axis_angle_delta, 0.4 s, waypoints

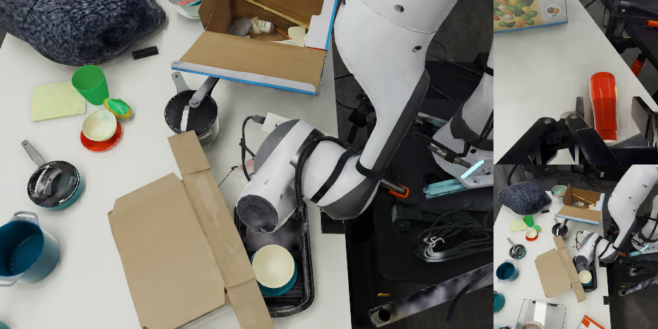R 350 39 43, -30 -70 -64, -92 38 2, 50. Camera 438 498 854, 6 -46 -89, -100 -7 -3

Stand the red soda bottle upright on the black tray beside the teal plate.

position: -0.1 0.1 0.1; rotation: -0.56 -0.77 -0.31 0.8; gripper: 5.0
